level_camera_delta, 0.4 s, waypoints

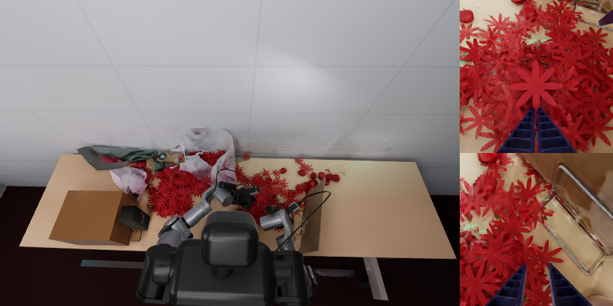R 296 1292 326, 44 84 32, 59 0 -81, 28. L 120 1282 423, 70 70 14, 19 0 -98, 6. Camera 1359, -2 87 50, 100 2 0

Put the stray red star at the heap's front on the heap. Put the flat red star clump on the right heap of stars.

R511513494500501499501 L514519508500500500494
